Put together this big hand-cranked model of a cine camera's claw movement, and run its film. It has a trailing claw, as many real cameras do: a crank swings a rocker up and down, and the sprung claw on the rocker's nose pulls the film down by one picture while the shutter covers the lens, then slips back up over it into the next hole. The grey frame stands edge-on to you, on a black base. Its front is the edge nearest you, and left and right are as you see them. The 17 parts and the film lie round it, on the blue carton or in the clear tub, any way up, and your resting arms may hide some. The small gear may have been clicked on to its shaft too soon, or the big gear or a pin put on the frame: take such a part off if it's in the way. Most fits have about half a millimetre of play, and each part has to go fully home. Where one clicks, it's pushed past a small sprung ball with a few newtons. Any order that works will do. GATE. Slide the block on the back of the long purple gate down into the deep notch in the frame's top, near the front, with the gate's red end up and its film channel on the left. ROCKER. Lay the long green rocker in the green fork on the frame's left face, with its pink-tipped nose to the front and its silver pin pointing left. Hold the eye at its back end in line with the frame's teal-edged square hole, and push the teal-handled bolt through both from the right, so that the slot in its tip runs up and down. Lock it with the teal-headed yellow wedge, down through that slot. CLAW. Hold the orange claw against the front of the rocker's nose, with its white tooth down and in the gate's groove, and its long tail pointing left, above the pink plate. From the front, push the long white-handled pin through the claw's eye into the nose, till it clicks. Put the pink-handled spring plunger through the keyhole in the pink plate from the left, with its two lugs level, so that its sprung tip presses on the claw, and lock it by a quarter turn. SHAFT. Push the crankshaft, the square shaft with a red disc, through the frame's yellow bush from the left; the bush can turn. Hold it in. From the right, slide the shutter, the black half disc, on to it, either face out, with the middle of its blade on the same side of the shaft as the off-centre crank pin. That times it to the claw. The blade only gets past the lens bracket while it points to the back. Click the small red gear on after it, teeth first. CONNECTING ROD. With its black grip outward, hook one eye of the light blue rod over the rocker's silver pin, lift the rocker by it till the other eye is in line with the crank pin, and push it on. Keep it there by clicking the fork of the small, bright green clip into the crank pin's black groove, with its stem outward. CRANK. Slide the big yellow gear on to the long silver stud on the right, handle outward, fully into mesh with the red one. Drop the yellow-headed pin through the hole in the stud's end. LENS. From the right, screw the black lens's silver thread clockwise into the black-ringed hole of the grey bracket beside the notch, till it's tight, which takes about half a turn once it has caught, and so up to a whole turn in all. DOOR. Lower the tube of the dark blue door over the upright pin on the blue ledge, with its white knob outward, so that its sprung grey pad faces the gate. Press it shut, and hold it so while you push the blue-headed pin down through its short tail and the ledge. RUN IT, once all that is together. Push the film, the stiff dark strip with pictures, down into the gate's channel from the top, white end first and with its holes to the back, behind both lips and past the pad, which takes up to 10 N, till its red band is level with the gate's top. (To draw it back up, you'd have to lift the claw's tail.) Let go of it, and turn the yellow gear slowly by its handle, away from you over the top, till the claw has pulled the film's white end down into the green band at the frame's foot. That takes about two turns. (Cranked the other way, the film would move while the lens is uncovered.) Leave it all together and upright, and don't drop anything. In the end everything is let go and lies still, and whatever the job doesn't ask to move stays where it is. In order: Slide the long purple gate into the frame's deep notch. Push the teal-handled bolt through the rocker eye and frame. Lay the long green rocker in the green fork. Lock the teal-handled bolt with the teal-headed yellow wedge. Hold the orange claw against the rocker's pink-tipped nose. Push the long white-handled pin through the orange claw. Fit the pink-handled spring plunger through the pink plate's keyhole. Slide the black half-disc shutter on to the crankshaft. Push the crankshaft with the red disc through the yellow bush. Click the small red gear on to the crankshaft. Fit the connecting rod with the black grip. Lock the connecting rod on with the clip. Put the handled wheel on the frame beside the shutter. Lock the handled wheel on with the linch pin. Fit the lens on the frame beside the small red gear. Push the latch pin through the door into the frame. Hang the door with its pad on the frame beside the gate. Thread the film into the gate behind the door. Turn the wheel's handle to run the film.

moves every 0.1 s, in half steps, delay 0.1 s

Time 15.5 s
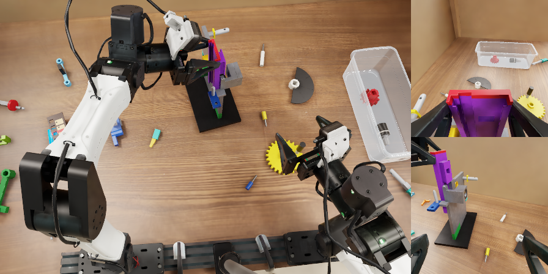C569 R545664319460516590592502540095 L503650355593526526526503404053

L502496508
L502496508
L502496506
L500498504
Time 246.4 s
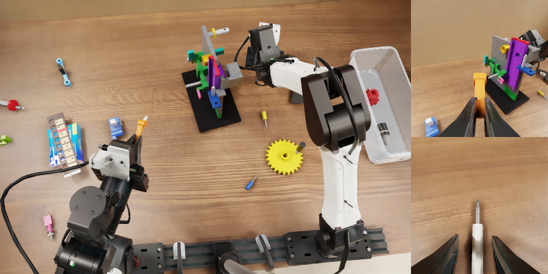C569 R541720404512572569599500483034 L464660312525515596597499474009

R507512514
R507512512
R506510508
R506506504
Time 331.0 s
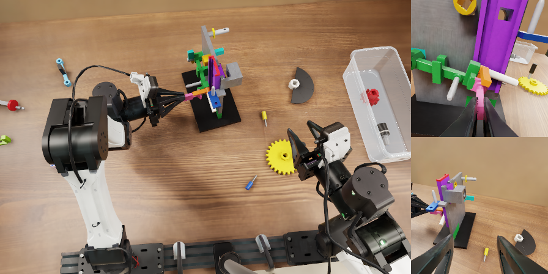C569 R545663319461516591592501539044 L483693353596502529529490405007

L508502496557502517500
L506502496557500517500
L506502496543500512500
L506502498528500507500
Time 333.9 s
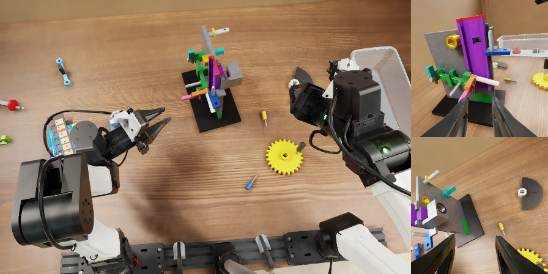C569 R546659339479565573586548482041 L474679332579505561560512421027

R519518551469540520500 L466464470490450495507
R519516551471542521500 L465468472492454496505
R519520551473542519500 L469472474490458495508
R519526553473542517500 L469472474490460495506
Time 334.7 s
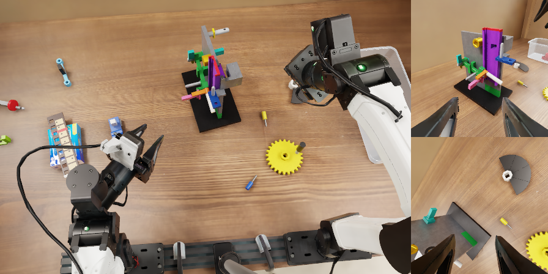C569 R549666356491585552562546437041 L470671317551514585586501448044

R528546548473546511495 L457424474500448496500
R528548548473548511495 L453422474502446496500
R530554546476548509500 L454440490502456496500
R530556546476548507500 L454456506504464496500
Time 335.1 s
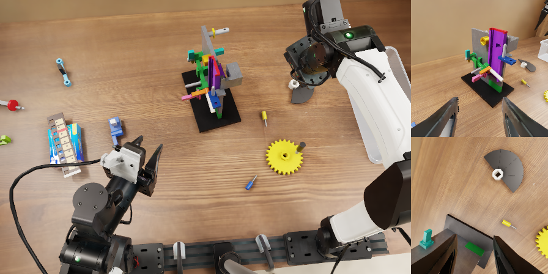C569 R551673364495591541544538419037 L470663310537516591593501462044

R532562540474550505500 L461472512502474496500
R534564540474550505500 L478480507502486496500
R534568536476550503500 L488478503502492498500
R536572534476550501500 L492478502502494498500
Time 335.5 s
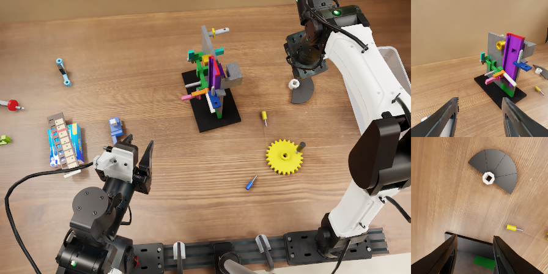C569 R554682371500596527523527407037 L465662311528516595596500472044

R536576530474550501500 L494482502
R537578528474550499500 L498494502
R537578522476548497500
R535570516480544497500
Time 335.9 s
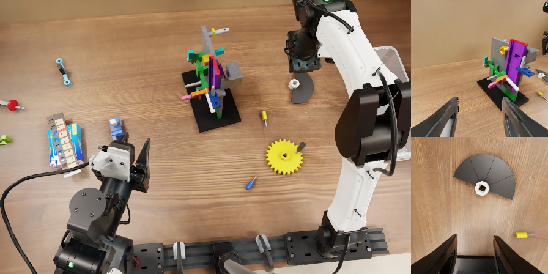C569 R557693376504599514501514401037 L464660311526514596597500474044

R533560512482538495500
R528540507488526495500
R526538503490522495500
R524536499490520495500
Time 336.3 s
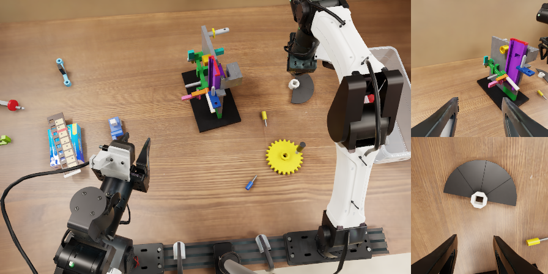C569 R559699378505600507487508401037 L464660312526515596597500474044

R524540499488518493500
R524540497488518493500
R524538497488516493500
R524536497488516495500
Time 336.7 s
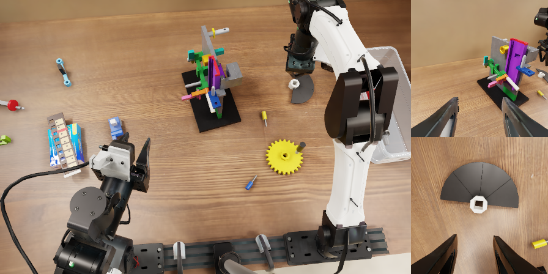C569 R560703379506600504481505402037 L464660312526515596597500474044

R526534499490514495500
R524534497490514495500
R520530495490510495500
R518524493492506496500
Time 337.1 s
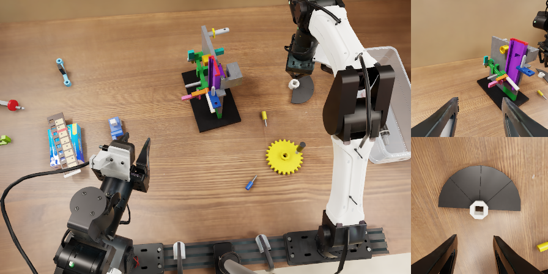C569 R562705379507600501476503403037 L464660312526515596597500474044

R518520493494504496500
R518520493494504496500
R518520493492504496500
R518520493492504496500
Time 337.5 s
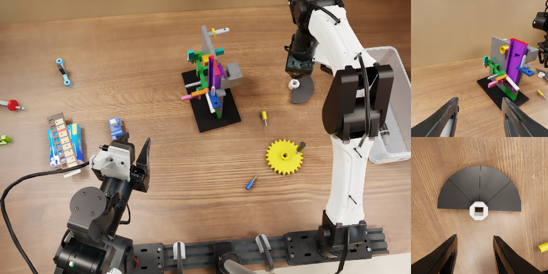C569 R562705379507600501475502403037 L464660312526515596597500474044

R514518493494504496500
R508512496
R504504496
R502504496
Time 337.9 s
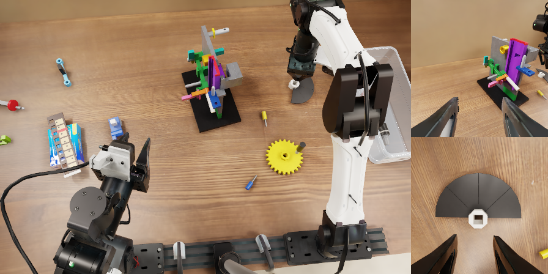C569 R564707379508600499474501404037 L464660312526515596597500474044

R500504496
R500504496
R500504496
R500504496
R500504496
R500504496
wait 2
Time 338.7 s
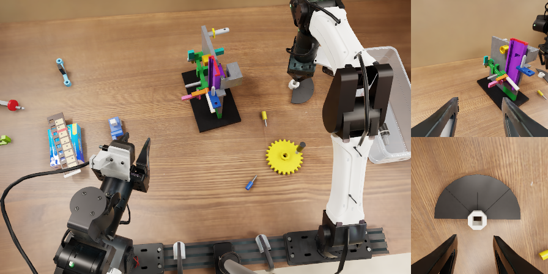C569 R564708379509600498473500404037 L464660312526515596597500474044

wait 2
R502518500
R502530500
R504534500500500502500
R504528502
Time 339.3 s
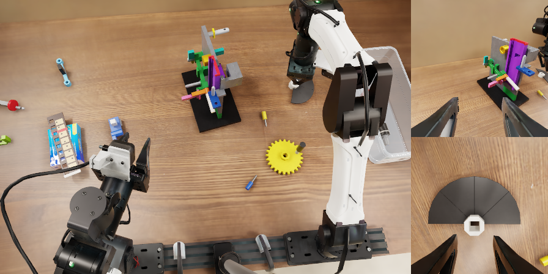C569 R564711378509600497473499404037 L464660312526515596597500474044

R502526502
R500524502
R498518502
R498516502
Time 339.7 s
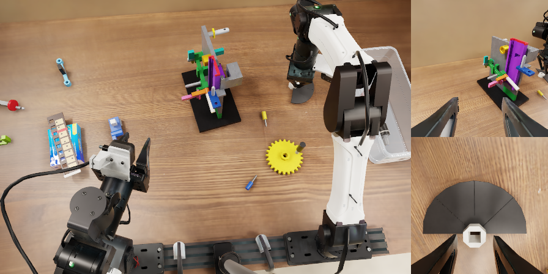C569 R565715378509600497472499404037 L464660312526515596597500474044

R498516502
R498520502
R498518502
R498512502
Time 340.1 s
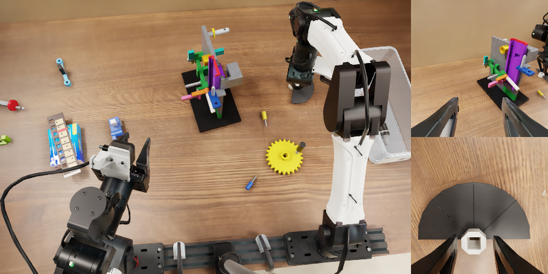C569 R565718378509600497472499404037 L464660312526515596597500474044

R498506502
R498504504
R498502504
R498502502
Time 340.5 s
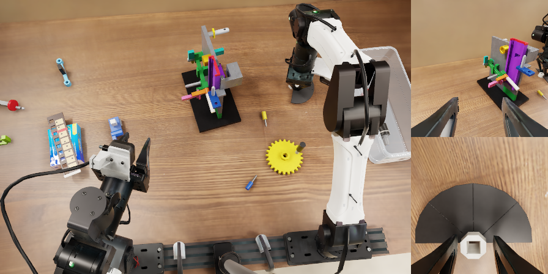C569 R565718378509600497472500404037 L464660312526515596597500474044

R496502502
R496502500
hold
hold
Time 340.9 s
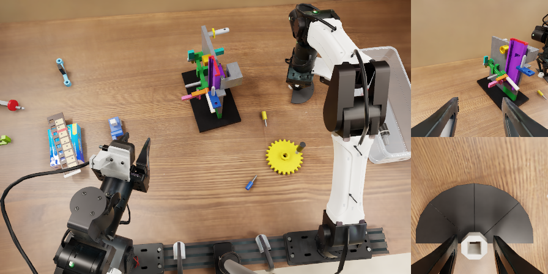C569 R565718378509600497473500404037 L464660312526515596597500474044

hold
R498500500500498502464
R498500500500500502463
R500500500500500500476
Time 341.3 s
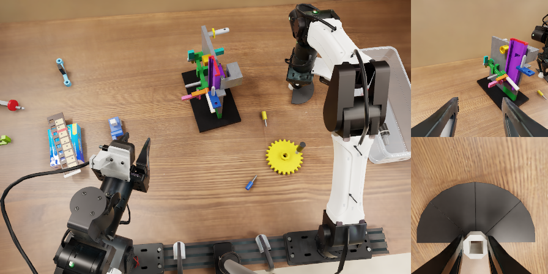C569 R565718378508600497473499404025 L464660312526515596597500474044

R500500500500500500476
R500500500500500500476
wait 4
R500482500 L479492521492486496500
R502464498 L458484540486474493500
R494436502504494500490 L443482555482464491500
R487408509512488501490 L441480557485462489500
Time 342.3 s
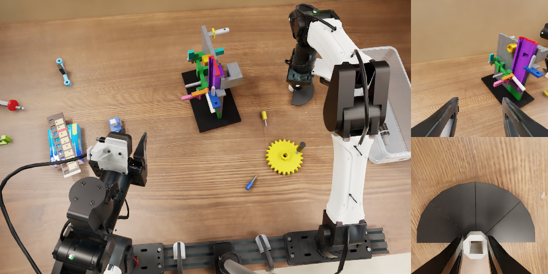C569 R565718375508599493474495404025 L460659317517523596598498483044

R485406521518488501490 L454482542491468489500
R481390517526478501490 L446484545493466490500
R473376515534468504490 L437482551493460490500
R474392509530470504490 L446484541495466490500
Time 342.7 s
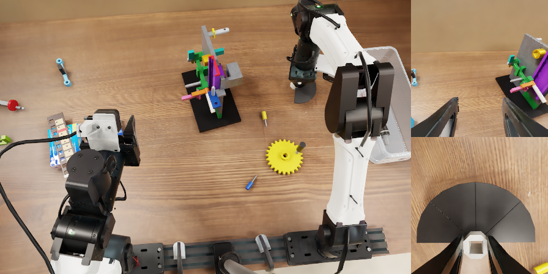C569 R564709375507600498481500402025 L453657325503530595600493499044

R472400499528466501490 L444490543495466490505
R473412489526464499490 L435488547495462490505
R477426487520468499490 L442488543496466492500
R475416487524466499490 L440496543496466492500
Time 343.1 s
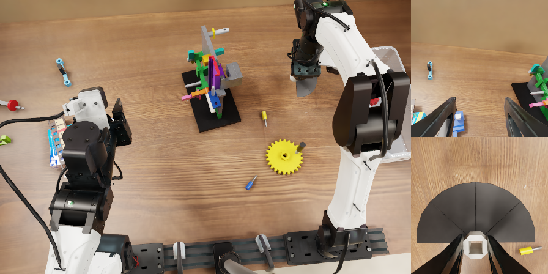C569 R561699374505599509497510401025 L446658334489538592598490516048

R475412485526464499490 L432498544496464492500
R477420483524468497490 L436492541498466494500
R477416483526466497490 L434498541498466494500
R477420479526466497490 L430508542496464494500
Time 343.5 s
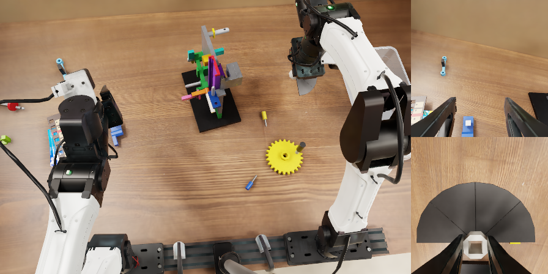C569 R558691372503598520511519403025 L437661341477544587595489530048

R479426477524468497490 L430500540498464494500
R477426477526466495490 L428508538498464494500
R477426475526466495490 L424510538498462496500
R479430473524466495490 L424514536498462496500
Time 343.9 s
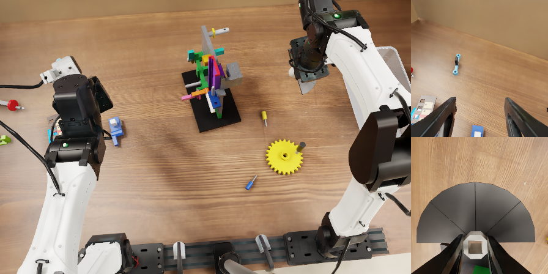C569 R556684368500596529526528408025 L427664349465549580588489546048

R479430473526466493490 L422520534498462496505
R479432471526466493490 L418522532500462496505
R480436469526468493490 L418524530500464498500
R482436467526468493490 L419528526498464498500
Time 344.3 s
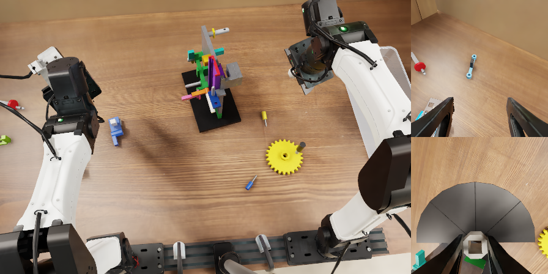C569 R554678363497592538541536416025 L416670356454554570579489560053

R484440465526468491490 L419532522498464498500
R484442465526468491490 L421530520500464498500
R484444465526468491490 L421536516500464500500
R484446463526468491490 L419538514500464500500
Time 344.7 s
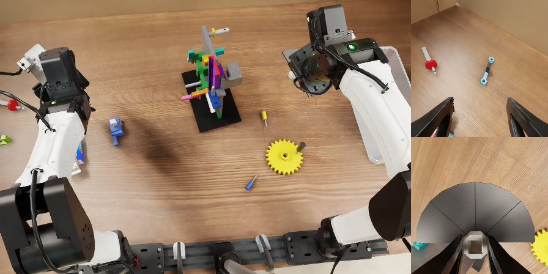C569 R552672358494588547554543427025 L405677361445557560569491572053

R484448465526468491490 L419540512498466500500
R484450463529468489490 L422542506498466500500
R484452463529468489490 L422542506500466502500
R484454461527470489490 L424544502500466502500
